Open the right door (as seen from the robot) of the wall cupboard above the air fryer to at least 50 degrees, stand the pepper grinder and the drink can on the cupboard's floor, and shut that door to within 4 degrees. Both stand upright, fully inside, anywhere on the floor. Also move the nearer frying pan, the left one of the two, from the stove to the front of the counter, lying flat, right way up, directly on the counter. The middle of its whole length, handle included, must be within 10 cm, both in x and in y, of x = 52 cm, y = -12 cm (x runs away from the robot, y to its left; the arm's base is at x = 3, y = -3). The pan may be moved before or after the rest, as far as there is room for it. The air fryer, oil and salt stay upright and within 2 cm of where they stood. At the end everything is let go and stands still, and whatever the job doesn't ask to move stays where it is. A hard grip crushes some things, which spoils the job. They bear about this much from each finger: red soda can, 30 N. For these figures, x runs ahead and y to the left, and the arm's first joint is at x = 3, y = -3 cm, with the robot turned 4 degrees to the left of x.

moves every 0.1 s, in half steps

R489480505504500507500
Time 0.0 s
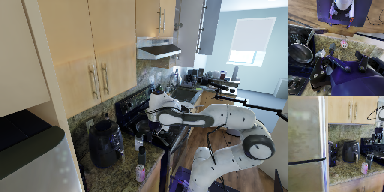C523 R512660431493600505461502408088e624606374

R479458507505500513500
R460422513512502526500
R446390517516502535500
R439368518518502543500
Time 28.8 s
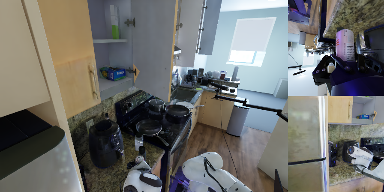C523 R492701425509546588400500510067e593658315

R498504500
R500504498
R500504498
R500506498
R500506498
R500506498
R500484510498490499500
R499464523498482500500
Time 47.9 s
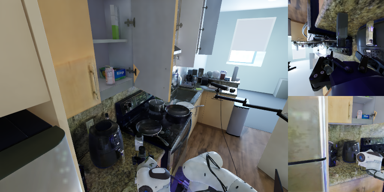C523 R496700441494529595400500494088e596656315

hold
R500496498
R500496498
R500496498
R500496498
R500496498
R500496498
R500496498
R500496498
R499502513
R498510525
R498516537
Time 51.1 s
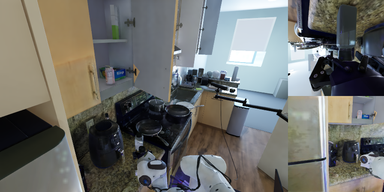C523 R495712464494529595400500493087e564660316

R499502504500502500460
R499500504500502500460
R500500502500500500460
R500498500501500498460
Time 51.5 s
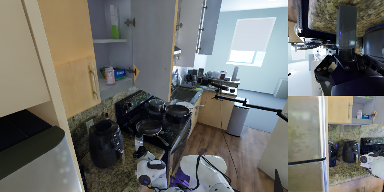C523 R494712465494529595400500494053e563660317

R502498500501500498460
R502498500501500498460
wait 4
R502474500
R502448500
R500402500
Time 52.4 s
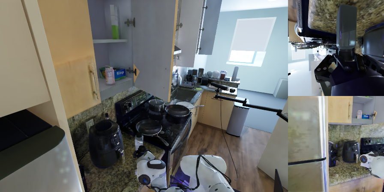C523 R494712465495529595400500494053e563659317

R498362499
R495338497500494500490
R495334497500490498490
R489338498500486498490
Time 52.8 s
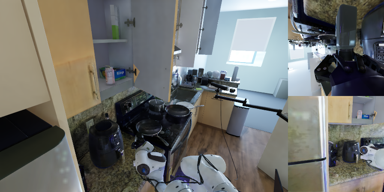C523 R491687465491528596400499491053e569654317

R486346501497482497490e542442511
R477352505497478497490
R464354506497474497490
R454354507496470499490
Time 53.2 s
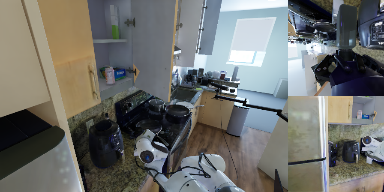C523 R488663465482526595402500482053e574647318

R448358508493470497490
R445360511491468498490
R441362512491466496490
R440362514491466496490
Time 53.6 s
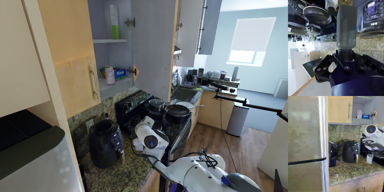C523 R481640465469525592405501468053e577636323

R438362516491466496490
R437360519491466498490
R435358521493466497490
R436356523493466497490
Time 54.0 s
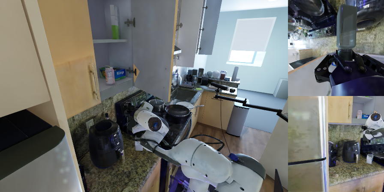C523 R473617464456526586411500454053e583622332

R436356525493466497490
R436354525493466496490
R436356527493468496490
R437354529495468495490
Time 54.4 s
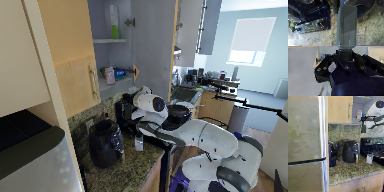C523 R466595464443526578419500441053e589609345

R435354531495468495490
R434354534497468495490
R434352534497468495490
R432352536497468495490
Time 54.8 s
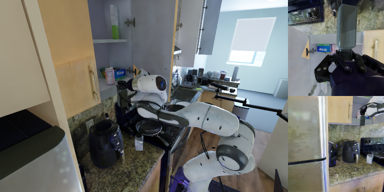C523 R459572464432527568429501429053e591600361

R430352537495468497490
R430356535495468497490
R428358535495470497490
R436384535496474499490
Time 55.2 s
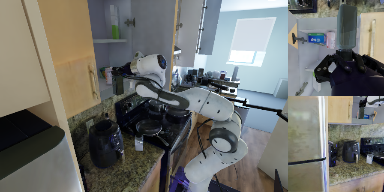C523 R452550464424528558440501420053e588595376

R445408535498478499490
R459448536498486499490
R471476533498492499490
R480494529
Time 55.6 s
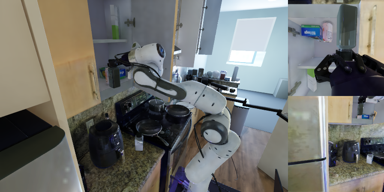C523 R448541466420528553445501416053e583593384

R487502525
R491506523
R493506524
R493506524
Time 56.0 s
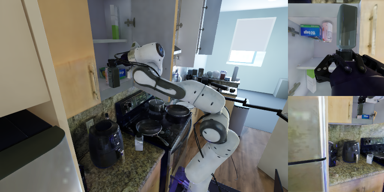C523 R447541466420529552446501416053e582593385

R494504520
R494502512
hold
R501498496
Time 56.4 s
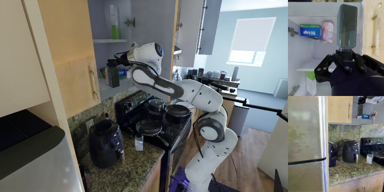C523 R446542470419529552446500416053e580593388

R503498493
R505498495
R505500497
R506502499
R506502499
R506502499
R506502499
R506502499
R490504511
R474504520
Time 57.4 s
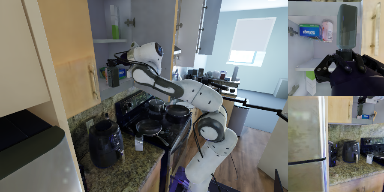C523 R446541469419529551446500416053e580593388

R449506536
R426506552
R412502562
R411498566
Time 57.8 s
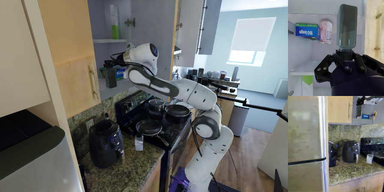C523 R439544473419531550447501415053e575593393

R418494562
R429490558499504504490
R439490549499504504490
R446490543499504504490
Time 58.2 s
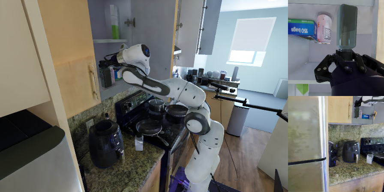C523 R429545479419531550447502415053e567595402

R451492538499504506490
R453494536499504506490
R454498533499502504490
R456500531
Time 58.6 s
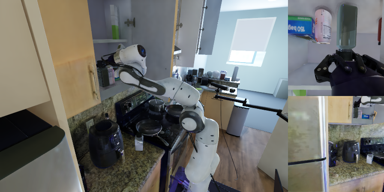C523 R425545483419531551447502415053e562597407

R461500526
R470504521499504506490
R477508516499504506490
R484506512499504506490
